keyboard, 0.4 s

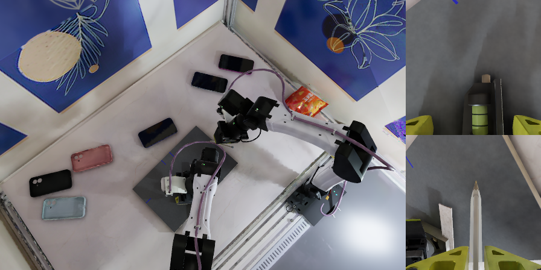R 60 880 247, -46 87 -19, 86 49 16, 7. L -90 959 89, -59 80 -10, -12 3 99, 50. Camera 999, 0 96 29, 100 0 0

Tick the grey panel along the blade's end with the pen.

R> x7 L> r24 e5
